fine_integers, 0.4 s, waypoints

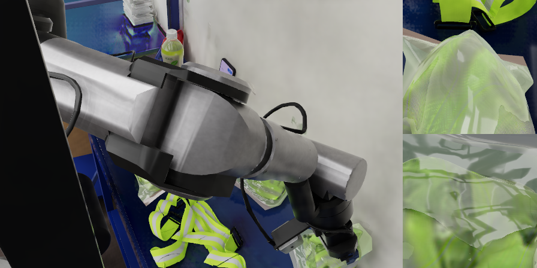R 472 -426 84, 33 -5 -94, 14 99 0, 65. L 220 -8 35, 15 -87 -47, -99 -17 0, 62. Camera 37 -740 789, 31 68 -66, 91 -41 0
47190,-42590,8389,1992,27906,-381,6451,21995,-846,3455,17109,-14436,10353,6204

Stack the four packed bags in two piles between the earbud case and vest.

47561,-42696,9407,2095,27845,-372,2436,21992,-856,3487,17172,-14415,10326,2285
